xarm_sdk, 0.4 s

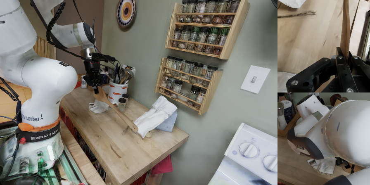R 256 71 207, 0 -53 -85, -94 -29 18, 8. Camera -82 -529 495, 69 63 -36, 71 -68 18
arm.set_servo_cartesian([256.2, 71.4, 207.0, 167.7, -30.0, -66.5])
arm.set_gripper_position(73)

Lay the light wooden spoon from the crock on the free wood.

arm.set_servo_cartesian([254.5, 31.5, 147.8, 165.8, -34.9, -66.8])
arm.set_gripper_position(4)
